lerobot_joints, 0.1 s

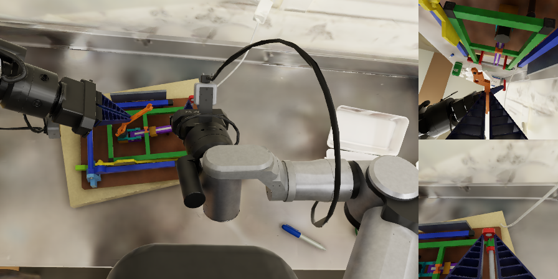R joints -74 -48 76 -122 -16 79 6, 481 -51 158, 82 15 -55, 13 -99 -7, 18. L joints -45 51 -21 -80 110 79 -35, 422 96 181, -1 -80 -59, 96 15 -22, 7. Camera 142 10 878, 32 -13 -94, 1 -99 14
{"right_j1.pos": -74.1, "right_j2.pos": -47.6, "right_j3.pos": 76.0, "right_j4.pos": -122.2, "right_j5.pos": -15.6, "right_j6.pos": 79.2, "right_j7.pos": 6.1, "right_grip.pos": 17, "left_j1.pos": -45.1, "left_j2.pos": 50.7, "left_j3.pos": -20.7, "left_j4.pos": -79.7, "left_j5.pos": 110.0, "left_j6.pos": 79.4, "left_j7.pos": -35.2, "left_grip.pos": 7}

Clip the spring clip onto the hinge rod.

{"right_j1.pos": -72.2, "right_j2.pos": -45.5, "right_j3.pos": 77.9, "right_j4.pos": -120.0, "right_j5.pos": -9.4, "right_j6.pos": 79.3, "right_j7.pos": 6.5, "right_grip.pos": 0, "left_j1.pos": -45.1, "left_j2.pos": 50.7, "left_j3.pos": -20.7, "left_j4.pos": -79.7, "left_j5.pos": 110.0, "left_j6.pos": 79.4, "left_j7.pos": -35.2, "left_grip.pos": 0}
